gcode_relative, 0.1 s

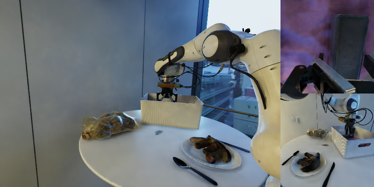R 624 -304 99, 0 0 -100, 82 58 0, 73. Camera 36 476 338, 73 -66 -15, -67 -75 3

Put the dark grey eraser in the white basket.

G91 G1 X-3.8 Y2.2 Z23.5 A0.0 B0.0 C0.0 S79.5
